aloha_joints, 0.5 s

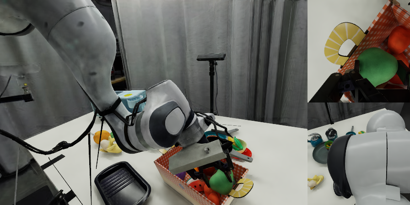R joints -13 29 -20 -126 -36 175 -22, 531 -333 90, 19 -37 -91, -42 80 -42, 61. Camera 175 -469 486, 67 67 -32, 66 -74 -15
[-0.222, 0.507, -0.354, -2.200, -0.625, 3.046, -0.378, 0.70]

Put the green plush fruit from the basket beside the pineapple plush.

[-0.221, 0.387, -0.343, -2.267, -0.627, 2.985, -0.404, 0.27]
